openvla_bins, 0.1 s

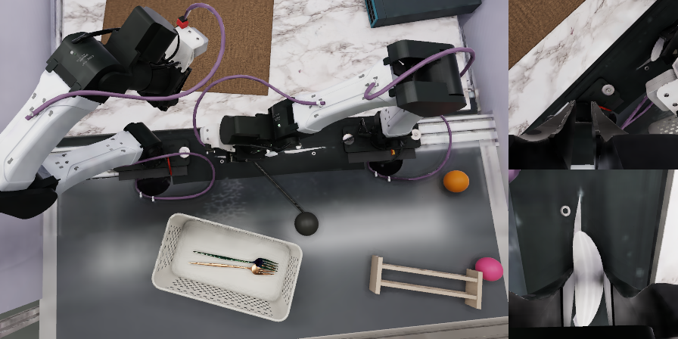R -25 -50 850, -49 17 85, -10 -99 13, 31. L -174 -157 692, 29 -15 94, 75 65 -12, 18. Camera 849, 0 -14 -99

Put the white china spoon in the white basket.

127 127 118 128 127 128 0 127 128 128 128 127 127 50
